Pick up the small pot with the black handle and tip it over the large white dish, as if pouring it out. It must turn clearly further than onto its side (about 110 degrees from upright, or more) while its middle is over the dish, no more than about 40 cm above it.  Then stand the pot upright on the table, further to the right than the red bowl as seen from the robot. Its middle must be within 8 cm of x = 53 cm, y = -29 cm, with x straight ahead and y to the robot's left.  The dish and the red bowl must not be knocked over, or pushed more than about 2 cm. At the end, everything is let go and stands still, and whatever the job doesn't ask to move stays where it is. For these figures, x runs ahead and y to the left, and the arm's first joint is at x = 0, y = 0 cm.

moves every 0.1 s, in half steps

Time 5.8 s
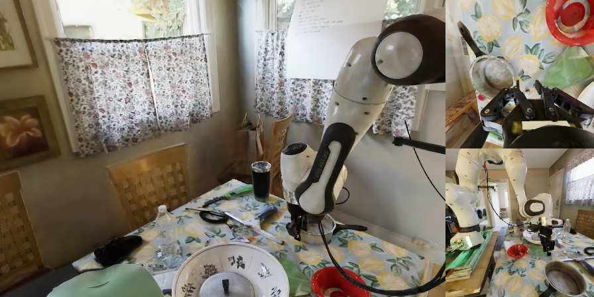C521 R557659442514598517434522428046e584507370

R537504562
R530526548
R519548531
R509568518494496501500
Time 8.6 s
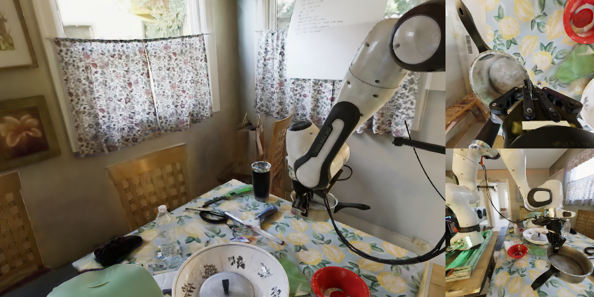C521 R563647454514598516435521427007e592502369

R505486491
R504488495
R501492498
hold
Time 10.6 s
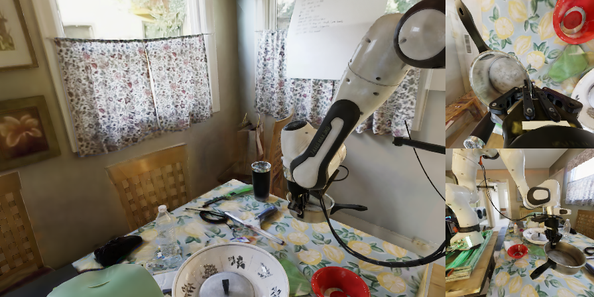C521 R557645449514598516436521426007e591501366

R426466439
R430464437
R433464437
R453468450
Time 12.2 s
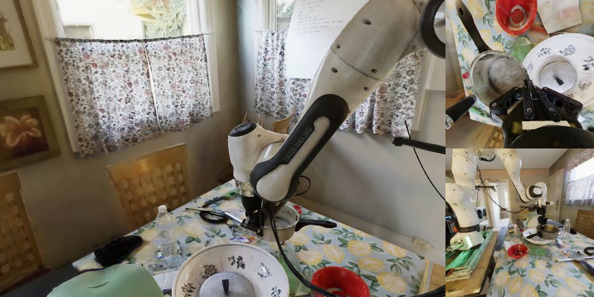C521 R517636417513598515436520426007e583498353

R444482458
R439484457
R430486453
R441490461498504499493
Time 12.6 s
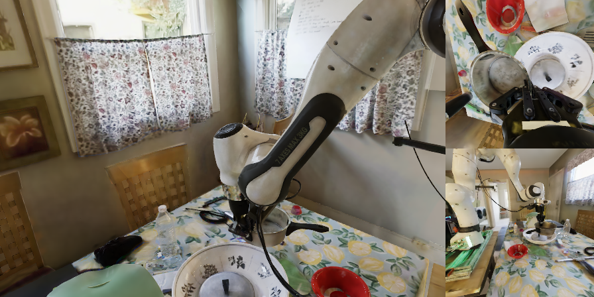C521 R509633410513598516437521425007e581498351

R437490460495504503493
R434490458488506508493
R427486453485506511493
R441488461488504508493
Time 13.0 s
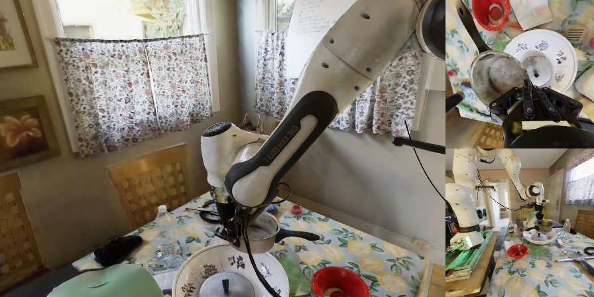C521 R499632403509599512435515426007e579499350

R439484460481502513493
R435478456473502520493
R438478462472500521493
R438472465468500526493
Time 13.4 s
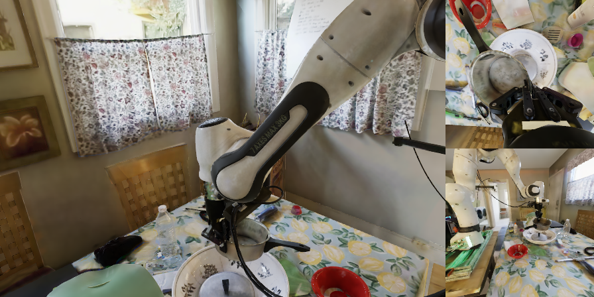C521 R490629395500600501434501425007e579499350

R439468467464500530493
R448464475459500536493
R457460483458500538493
R474458497457500540493
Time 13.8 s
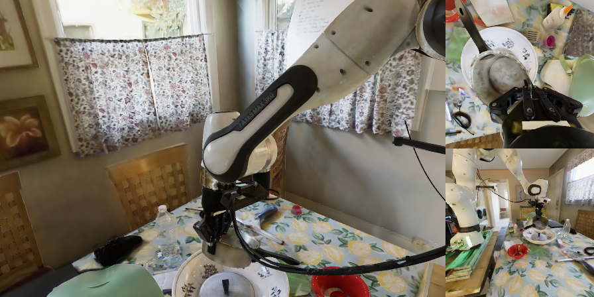C521 R483625390484597480436475428007e581499353

R488456505457500540493
R497454510457500540493
R501452514458500541493
R503452515458500541493
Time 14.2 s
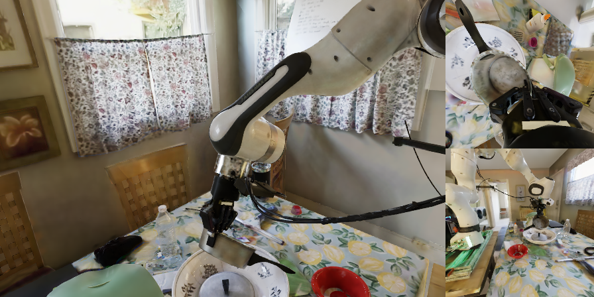C521 R483620390466585460443448436007e586499358

R503452515457500542493
R502456517456500541493
R501460521456502541493
R501464524456502541493
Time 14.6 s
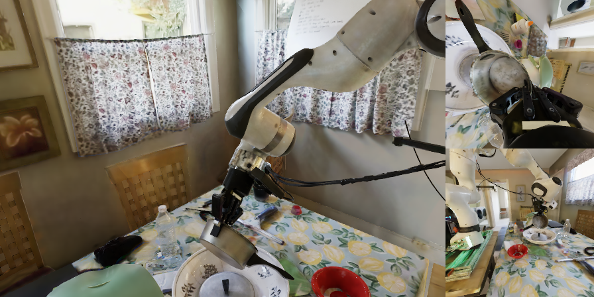C521 R486614392452567444455426450007e590500364

R500466526454502543493
R501468530454502543493
R502470533454504543493
R502472535454504543493
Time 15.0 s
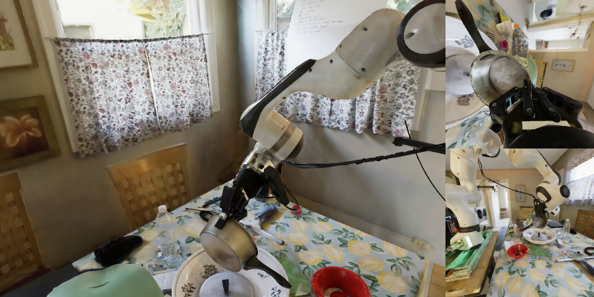C521 R489610394442543431471410468007e592505373

R503472537453504544493
R504474539453504544493
R505476541453504544493
R505478544453504544493
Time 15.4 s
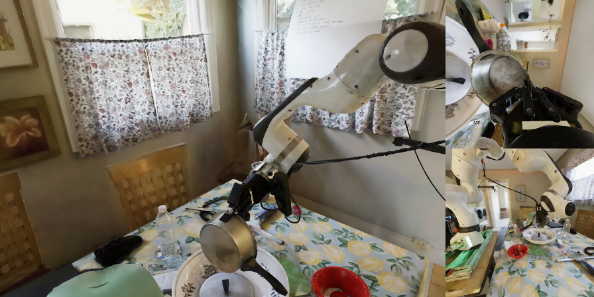C521 R492608397436516425489401489007e594515384

R505480544454504543493
R501482537463504535493
R499484536467504530493
R499482533471504528493
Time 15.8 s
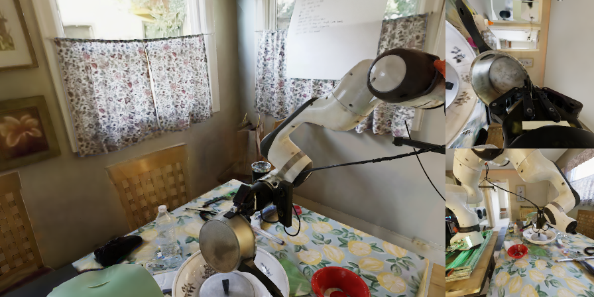C521 R494608400435494425503400506007e596526393

R502480533471504528493
R503480531474504525493
R504482532474504525493
R506484534474504525493
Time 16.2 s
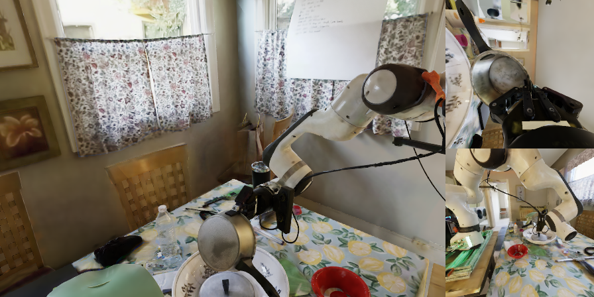C521 R495607402436480426513402516007e597534398

R503484528479504519493
R500486526486504514493
R498484522490504509493
R497480519492504509493
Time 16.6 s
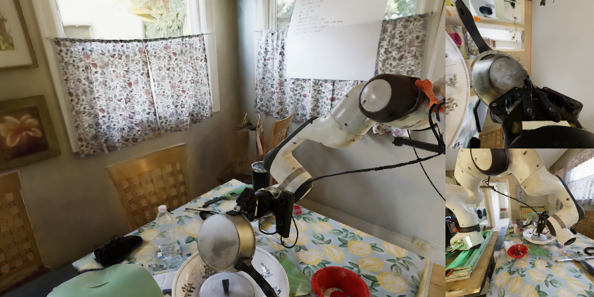C521 R495608403437473427517404521007e598539400

R497478516494504508493
R497480516494504508493
R500486513493502505493
R502492510495502503493
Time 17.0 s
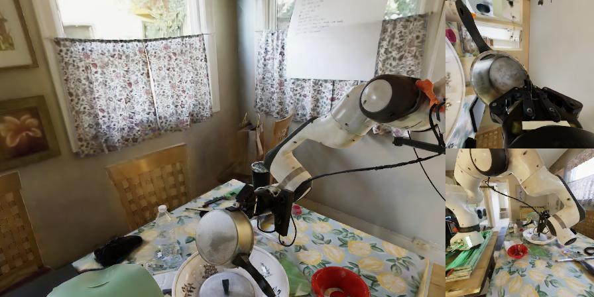C521 R495606405437470428520405522007e598539400

R501498506
hold
hold
hold
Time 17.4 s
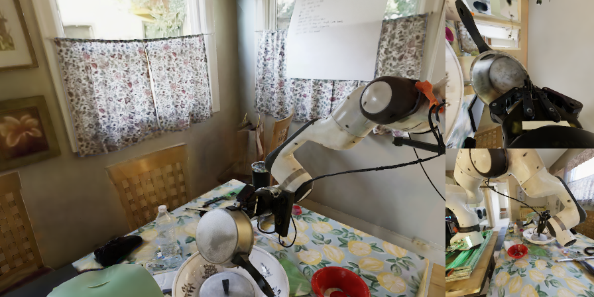C521 R495606405437468429521405523007e599540401

hold
hold
hold
R497500495506498492493
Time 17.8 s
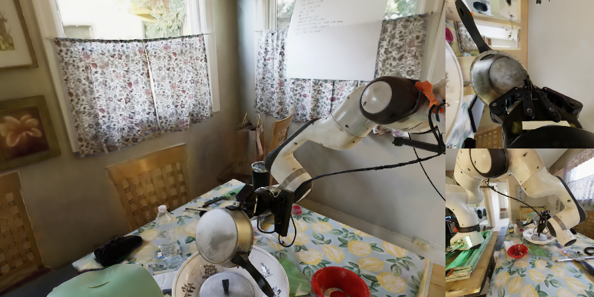C521 R495605405437468429521405524007e599540401

R493500489513500487493
R487502481528500476493
R479504472539500465493
R479506462549498457493
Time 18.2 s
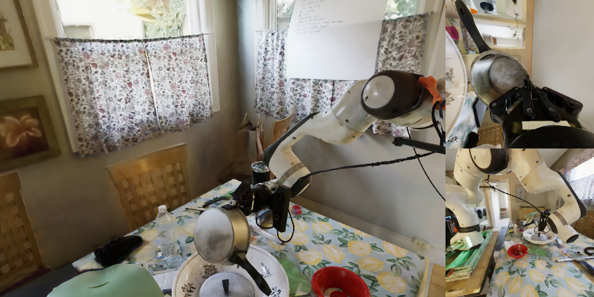C521 R493605406434475429517403519007e598537400

R486508452552496453493
R503514459554496451493
R520520470555498449493
R542524490555500452493
